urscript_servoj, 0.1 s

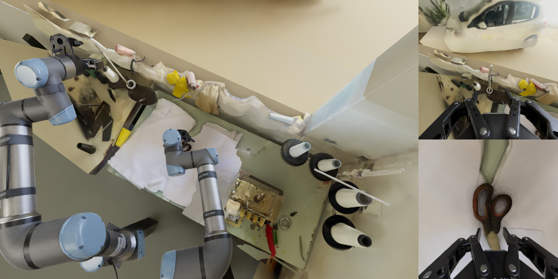R joints 126 -37 56 -105 -85 42, 552 258 23, -10 3 -99, -11 -99 -2, 60. L joints -51 -105 -73 -54 78 15, 700 650 444, 60 22 -77, 34 -94 -1, 70. Camera 449 6 1215, 21 11 -97, 44 -90 0
servoj([2.1975, -0.6500, 0.9751, -1.8300, -1.4898, 0.7249]) # right
rq_move(82) # right
servoj([-0.8970, -1.8384, -1.2694, -0.9393, 1.3696, 0.2544]) # left
rq_move(51) # left

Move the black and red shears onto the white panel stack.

servoj([2.1955, -0.6733, 0.9516, -1.7840, -1.4899, 0.7237]) # right
rq_move(76) # right
rq_move(50) # left
